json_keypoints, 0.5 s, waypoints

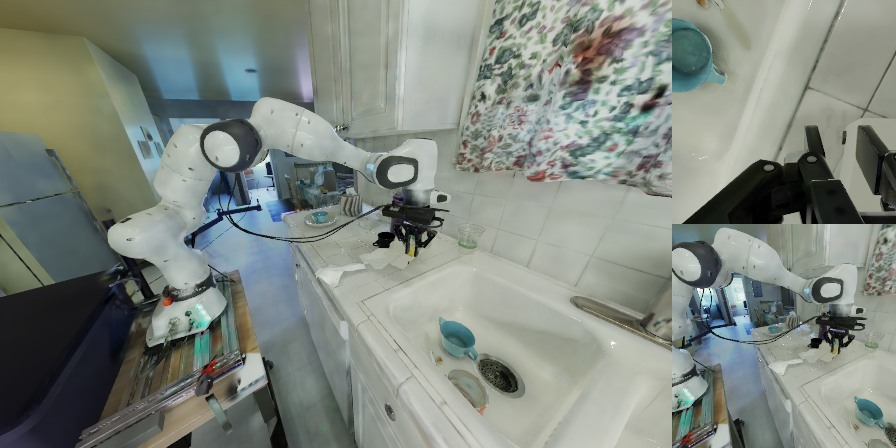R 644 -359 311, 0 -3 -100, -26 96 -3, 26. Camera 154 -693 656, 47 79 -39, 84 -54 -6
{"arm": {"points": [643.6, -354.9, 430.5, 649.9, -380.7, 311.3, 637.8, -336.4, 309.9]}}

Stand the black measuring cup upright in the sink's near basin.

{"arm": {"points": [698.6, -207.4, 426.9, 712.4, -230.8, 307.8, 715.2, -185.0, 308.0]}}
